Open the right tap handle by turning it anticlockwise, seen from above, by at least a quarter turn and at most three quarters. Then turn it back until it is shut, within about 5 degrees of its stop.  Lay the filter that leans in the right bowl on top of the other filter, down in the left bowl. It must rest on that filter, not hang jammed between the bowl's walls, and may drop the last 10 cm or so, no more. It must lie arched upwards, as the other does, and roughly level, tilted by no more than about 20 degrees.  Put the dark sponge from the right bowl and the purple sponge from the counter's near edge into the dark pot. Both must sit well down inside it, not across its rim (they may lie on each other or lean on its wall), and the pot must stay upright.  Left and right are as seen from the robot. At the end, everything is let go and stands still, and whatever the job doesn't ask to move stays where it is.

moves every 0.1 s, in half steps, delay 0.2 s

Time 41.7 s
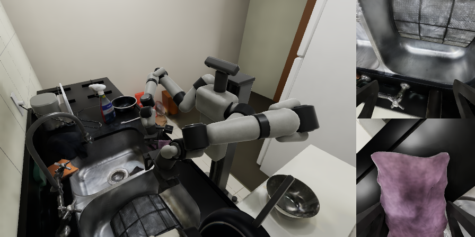C534 R474661419525597496486500401072e473597511 L478626339459591500553524418089e580566344

R501500498500500500490
R500500500500500500490
R500500500500500500495
R500500500500500500495
R500500500500500500495
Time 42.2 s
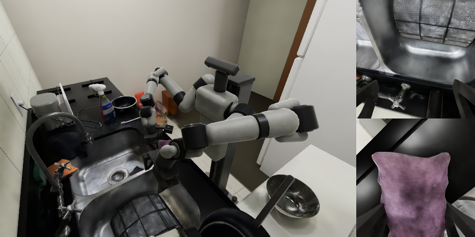C534 R474661419525597496486499401066e473597511 L478626339459591500552524418089e580566344

R500500500500500500505
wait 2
R493470500
R487440499
R457432503502504508500
R429436506501508517500
R410448513503512521500
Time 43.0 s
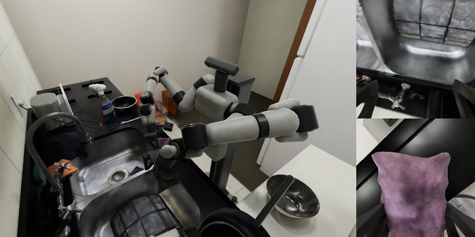C534 R473656419526597497486501401066e473596511 L478626339459591500552524418089e580566344

R398454515504514527500
R398460525504514524500
R405464536504514519500
R415472557503512514500
R422476573502512511500
